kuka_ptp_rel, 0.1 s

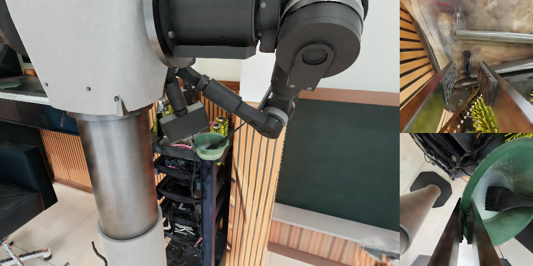R joints -49 98 15 -112 27 133 47, 248 -95 104, 27 -18 -95, 61 -72 32, 4. L joints -143 -101 149 -49 -42 86 52, 635 99 68, -1 -9 -100, -98 19 0, 29. Camera -393 -384 462, 85 35 -40, 38 -92 -1

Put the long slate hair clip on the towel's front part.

R: GRIP(0.0)
L: PTP_REL {A1 0.29, A2 -0.08, A3 0.10, A4 0.44, A5 0.18, A6 -0.62, A7 0.22}
L: GRIP(29.9)
